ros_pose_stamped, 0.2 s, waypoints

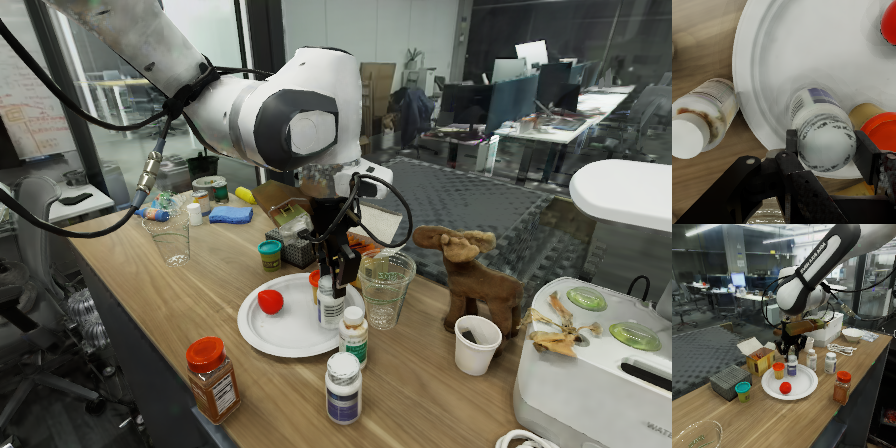R 636 -23 80, 0 0 -100, 34 94 0, 39. Camera 304 -346 423, 65 61 -45, 68 -74 -2
pose: {position: {x: 0.6357, y: -0.0235, z: 0.0804}, orientation: {x: -0.174, y: -0.985, z: -0.001, w: 0.002}}
gripper: {position: 0.0387}

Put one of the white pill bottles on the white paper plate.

pose: {position: {x: 0.6361, y: -0.0235, z: 0.0801}, orientation: {x: -0.173, y: -0.985, z: 0.001, w: 0.001}}
gripper: {position: 0.0000}
